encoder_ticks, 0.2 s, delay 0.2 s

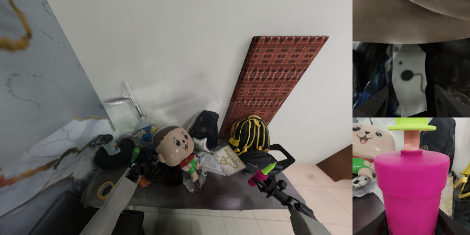R joints 19 -19 -28 80 -27 17 69, 427 -466 163, 79 61 0, 61 -79 0, 46. L joints -8 31 -11 -100 -10 22 30, 546 235 131, 67 -38 -63, -68 -65 -33, 55. Torso joints -69. Base. Camera 153 60 878, 79 1 -61, 0 -100 0
2264,1826,1727,2954,1744,2243,2831,46,1954,2396,1919,913,1936,2299,2388,55,-69,0,0,2048

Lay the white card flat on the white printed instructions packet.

2264,1826,1727,2954,1744,2243,2831,32,1964,2395,1916,917,1934,2306,2387,55,-69,0,0,2048
